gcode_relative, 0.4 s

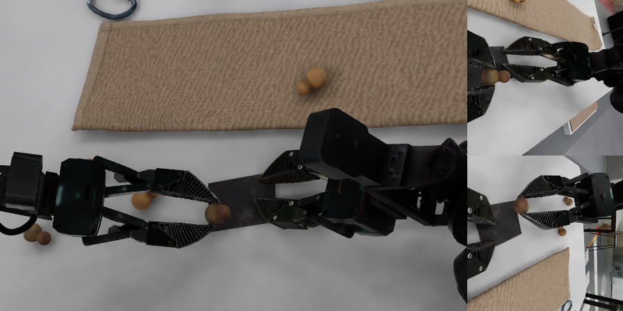R 396 88 10, 13 90 -41, 99 -13 1, 20. L 361 141 34, 8 -83 -56, -98 3 -18, 23. Camera 149 -211 710, 35 41 -84, 14 -91 -39

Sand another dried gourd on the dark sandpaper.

T1 G91 G1 X0.0 Y0.0 Z0.0 A0.0 B0.0 C0.0 S19.0
T2 G91 G1 X0.5 Y-2.4 Z-8.9 A-3.2 B5.1 C3.5 S0.0
